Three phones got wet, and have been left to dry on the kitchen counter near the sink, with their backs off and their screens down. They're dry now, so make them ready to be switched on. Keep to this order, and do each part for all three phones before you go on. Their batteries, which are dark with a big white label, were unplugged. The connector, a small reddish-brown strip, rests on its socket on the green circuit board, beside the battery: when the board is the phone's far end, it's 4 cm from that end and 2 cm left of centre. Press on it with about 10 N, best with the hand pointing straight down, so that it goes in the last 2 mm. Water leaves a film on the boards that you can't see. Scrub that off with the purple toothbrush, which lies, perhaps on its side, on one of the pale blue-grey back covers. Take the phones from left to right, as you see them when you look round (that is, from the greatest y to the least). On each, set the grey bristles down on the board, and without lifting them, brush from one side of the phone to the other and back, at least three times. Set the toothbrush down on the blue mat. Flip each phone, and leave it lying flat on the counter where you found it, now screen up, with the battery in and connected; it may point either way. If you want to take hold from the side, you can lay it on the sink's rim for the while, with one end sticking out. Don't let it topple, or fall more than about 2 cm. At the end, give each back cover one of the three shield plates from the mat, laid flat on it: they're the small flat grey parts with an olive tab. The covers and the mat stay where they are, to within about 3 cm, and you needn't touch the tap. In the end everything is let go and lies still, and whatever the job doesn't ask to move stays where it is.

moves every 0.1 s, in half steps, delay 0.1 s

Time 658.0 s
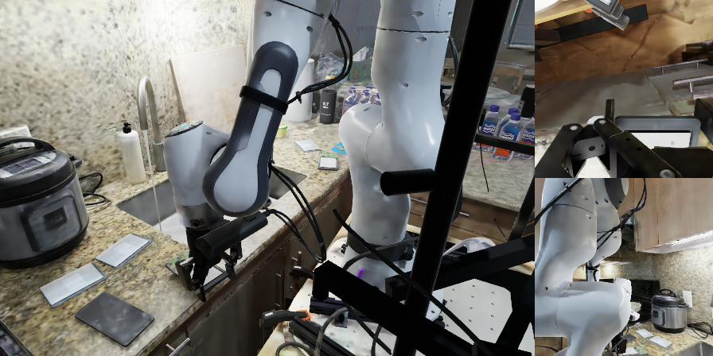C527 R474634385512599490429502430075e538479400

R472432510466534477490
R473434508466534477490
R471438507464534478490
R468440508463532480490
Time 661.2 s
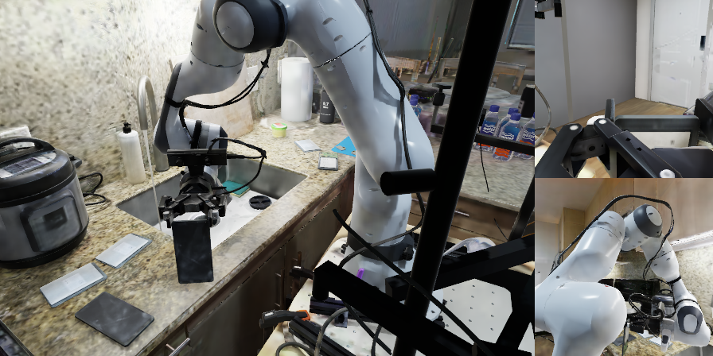C527 R461597390508490401400499492075e499503418

R486536512
R488536512
R488538512
R488534512
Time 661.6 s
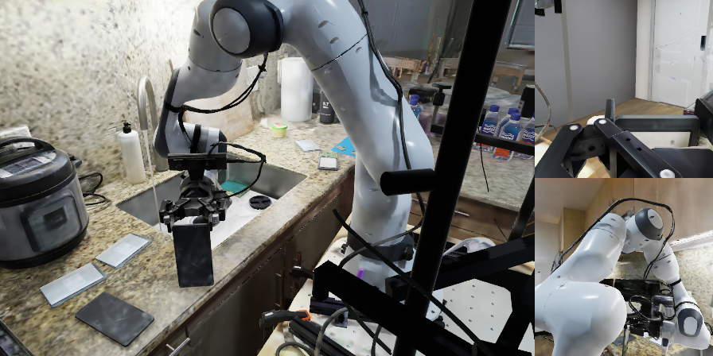C527 R461599390508490401400499492075e497505419

R486536512
R487538510
R487534510
R489530511
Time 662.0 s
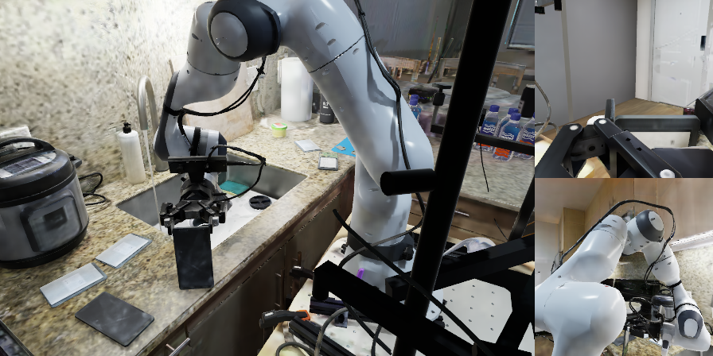C527 R461601390508489401400499492075e496506419

R489528511
R489524511
R489524511
R489524511
R489522511
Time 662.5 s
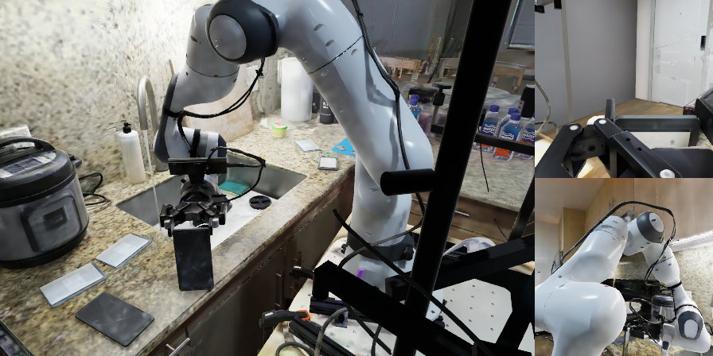C527 R461602390508489401400499492075e495507419

R492518508
R495510502
R496510500
R496510498
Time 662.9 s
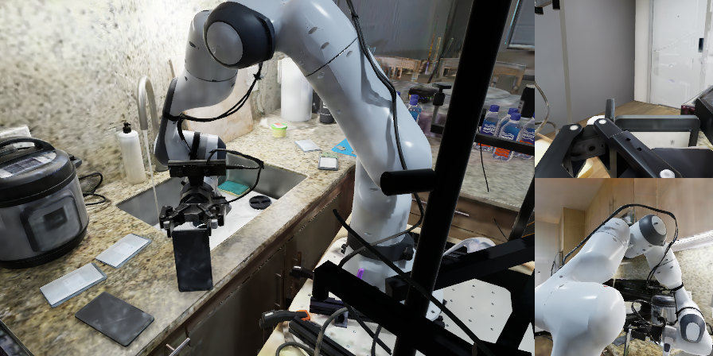C527 R460603392508488401400500492075e494509421

R498510499
R499510497
R499510497
R499510497
R498514504
R499518508
R497520518
R497522527
R498524536507500499490
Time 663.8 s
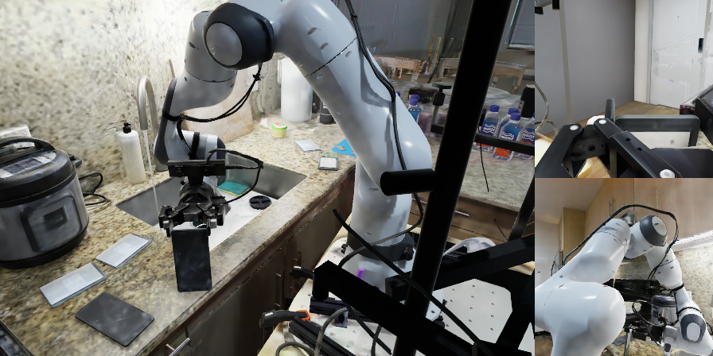C527 R460603393507487401400499493075e494510421

R500526541509500499490
R502528546513498499490
R505528550516496498490
R506530553522496499490
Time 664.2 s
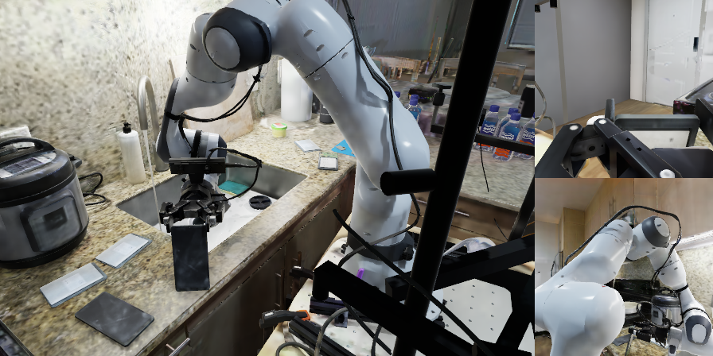C527 R458604398506489401400499494075e493511424

R508532553529496499490
R509534550537496500490
R509532545543494501490
R511532535552494500490
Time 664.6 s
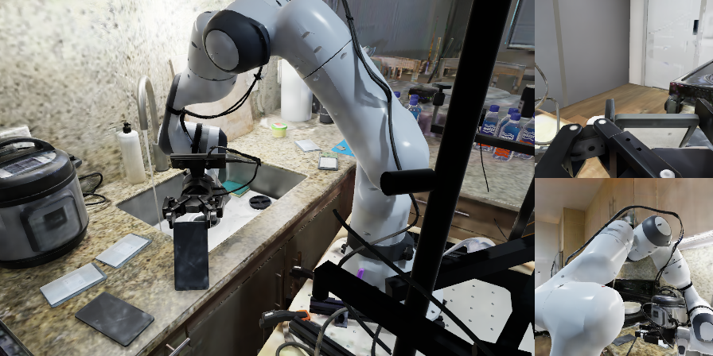C527 R457608405505499400400499495075e494511425

R512528527558492501490
R512524518561490500490
R515516511560488502490
R516512509558488503490
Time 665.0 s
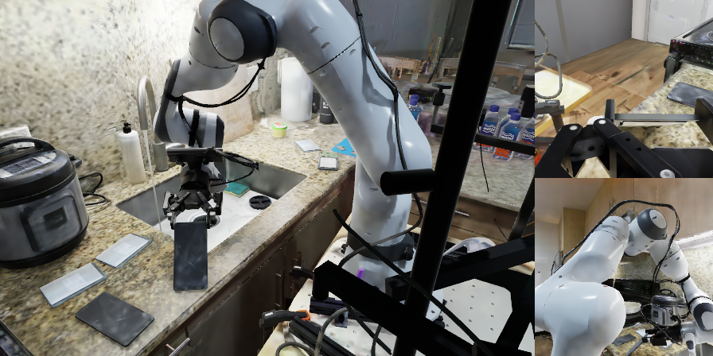C527 R456615412507525403400499493075e497506421

R517510507558486503490
R516510509555484504490
R516510509554482506490
R512512507551480507490
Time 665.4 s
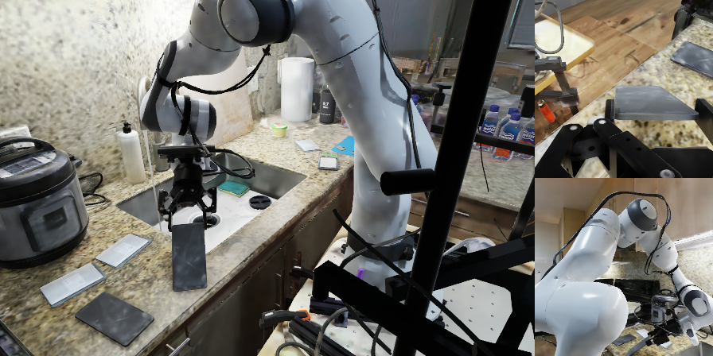C527 R453620416512551415401499486075e502499414

R512512507551478508490
R508512506548476510490
R507514505548474510490
R503514503545470511490
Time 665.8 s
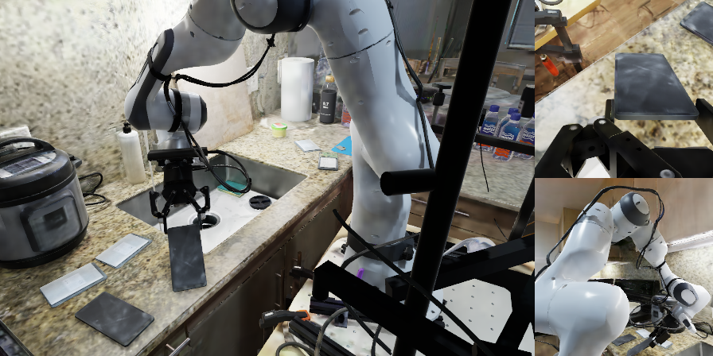C527 R450624418517571432403499475075e506494409

R499514502545468512490
R496514498544466514490
R495514496541466515490
R495514491539464516490
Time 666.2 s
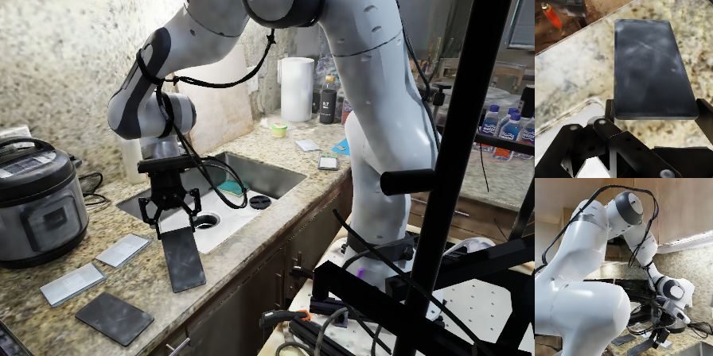C527 R445628420520586453408500460075e508492403

R494512489538464518490
R491512485534462521490
R491512481532462522490
R489512476530460521490
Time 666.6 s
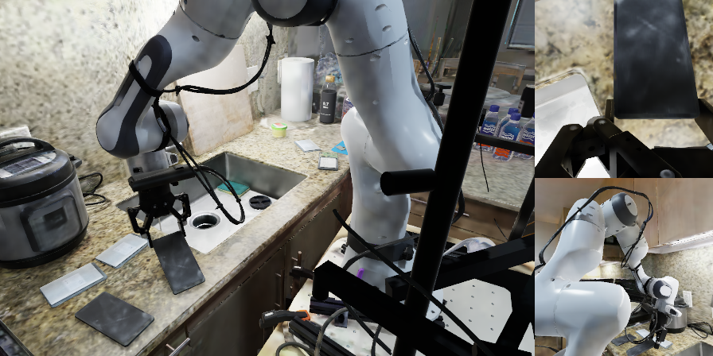C527 R439632420517595474416500445075e509492398

R489510474529458523490
R489510469527454524490
R490510467524454525490
R502504475516464518490
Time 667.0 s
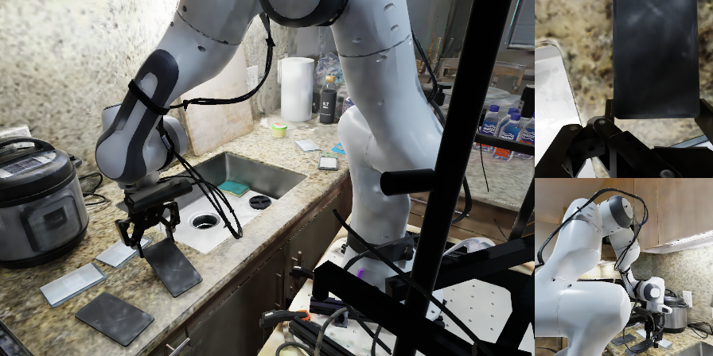C527 R433635416509599491428500431075e510492393

R507502479512470514490
R509500484511472511490
R512502492508476508490
R517508496505482504490
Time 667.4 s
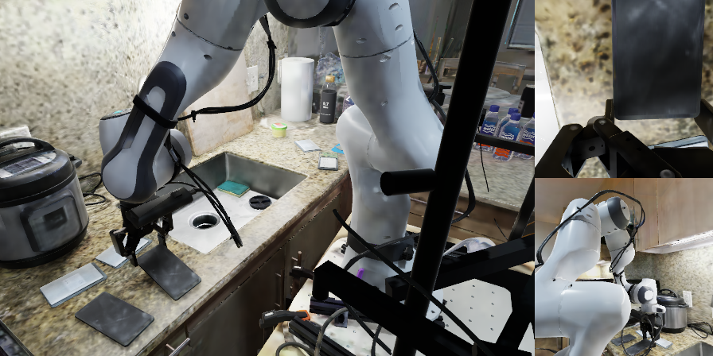C527 R430637413502600498436500423075e510492391

R520512500502486501490
R519514502502490501490
R518514503502490501490
R518514503500492500490
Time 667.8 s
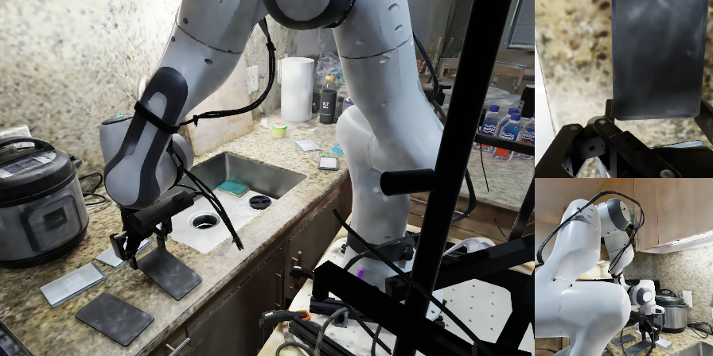C527 R429639412500600500439500421075e510492390

R518514503500492500490
R516512503498492499490
R516510503499492502490
R514508504499492502490
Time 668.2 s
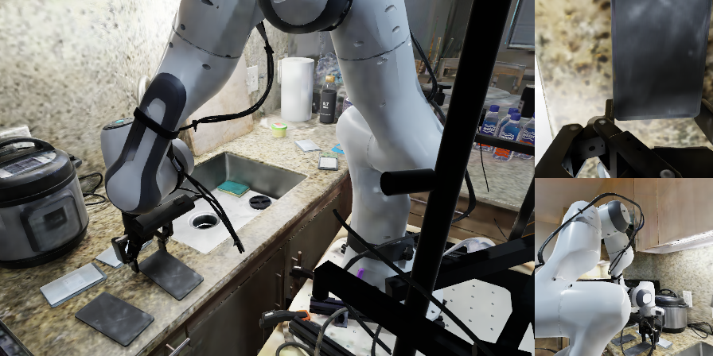C527 R430641413501600501439501421075e509493390

R514506504499494502490
R514504502498494499490
R514502502498494499490
R513500501498492499490
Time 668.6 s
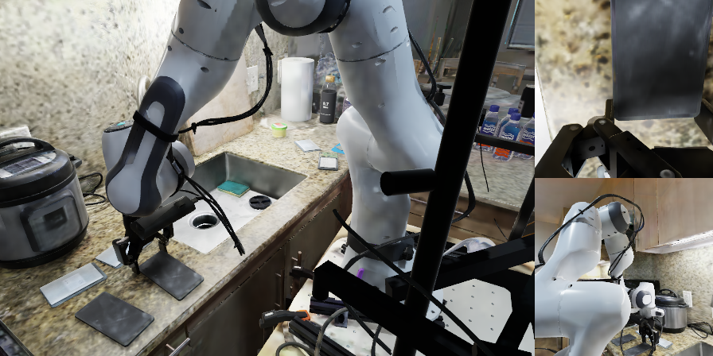C527 R430642413501600501439501421075e508494389

R513498501497492501490
R511498500499492502490
R510496502
R511496500
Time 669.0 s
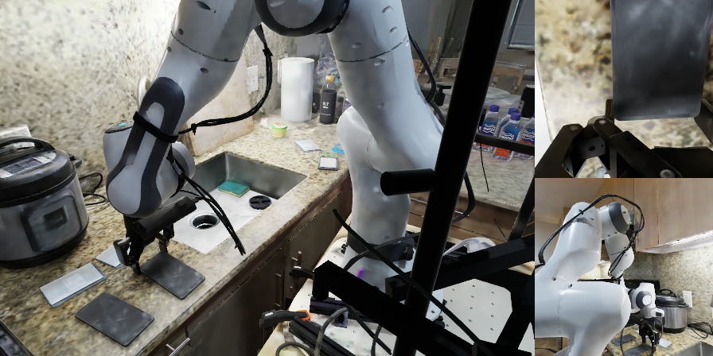C527 R430642413501600501441501419075e508494390

R509494499
R510494498
R510494498
R508494497
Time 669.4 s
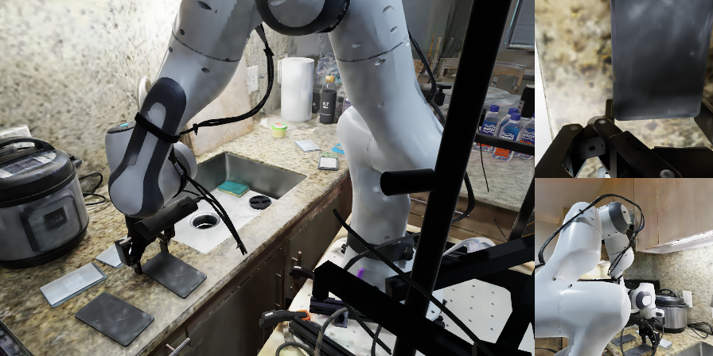C527 R431643413500600501442501418075e508494390

R503494497
R499494497
R494494498
R494496498
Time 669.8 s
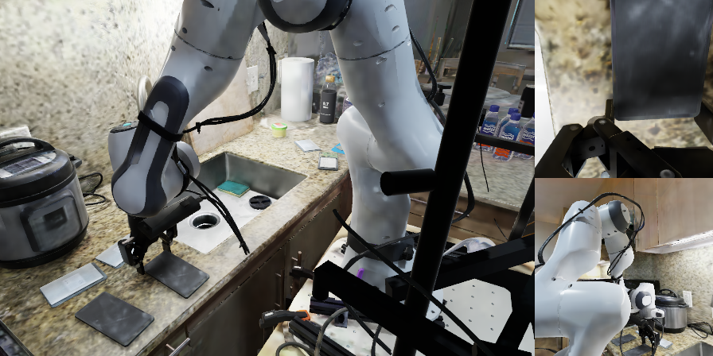C527 R432642413500600500442500419075e509493390

R496498498
hold
hold
hold
R497502501501500498514
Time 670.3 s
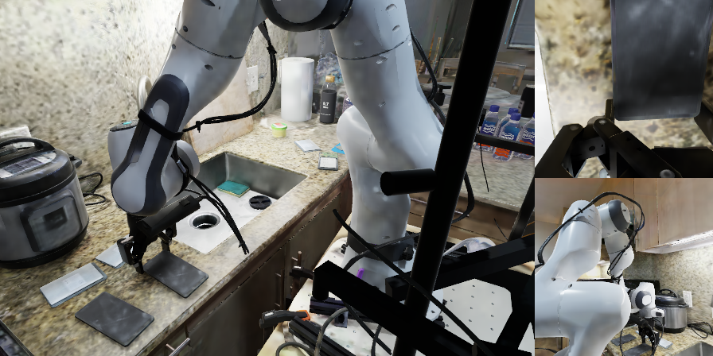C527 R432642413500600500442500419075e509493390

R497502501501500498514
R497502501501500498514
R497502501501502498506
hold
